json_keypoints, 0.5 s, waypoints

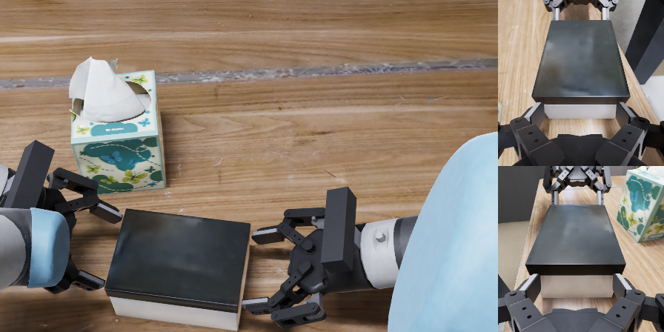R 401 -29 62, 16 85 -50, 98 -18 0, 85. L 435 153 70, -12 -73 -67, -98 18 -1, 85. Camera 5 -3 879, 56 -3 -83, -5 -100 0
{"right": {"points": [381.8, -131.8, 121.9, 349.5, -19.8, 62.1, 452.7, -39.0, 62.4]}, "left": {"points": [449.9, 240.6, 150.4, 383.3, 162.1, 69.5, 486.5, 143.4, 70.6]}}

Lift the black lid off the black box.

{"right": {"points": [382.4, -125.7, 119.1, 349.9, -13.6, 59.9, 453.1, -32.8, 59.8]}, "left": {"points": [449.1, 238.7, 146.0, 381.9, 160.0, 65.7, 485.2, 141.4, 66.1]}}
